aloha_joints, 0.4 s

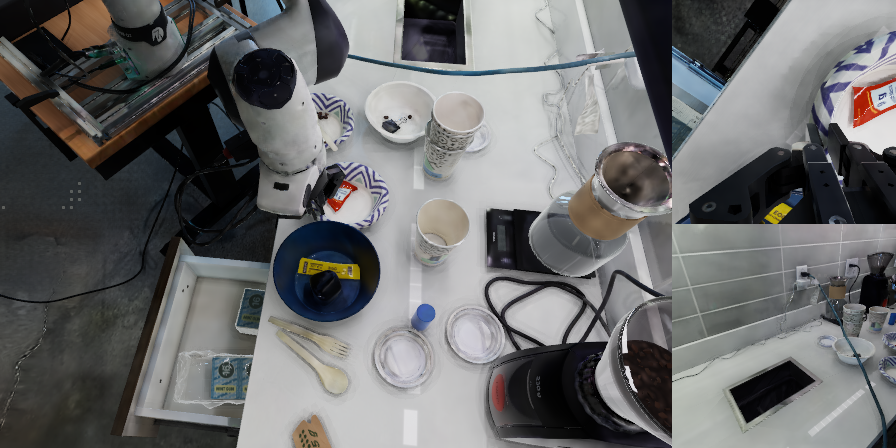R joints 0 28 -12 -103 17 130 -5, 647 -99 51, 3 12 -99, 26 96 13, 12. Camera 924 -353 723, -31 34 -89, 75 66 0
[-0.003, 0.482, -0.209, -1.801, 0.291, 2.269, -0.088, 0.14]

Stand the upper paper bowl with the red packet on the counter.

[0.017, 0.416, -0.221, -1.811, 0.267, 2.214, -0.057, 0.14]
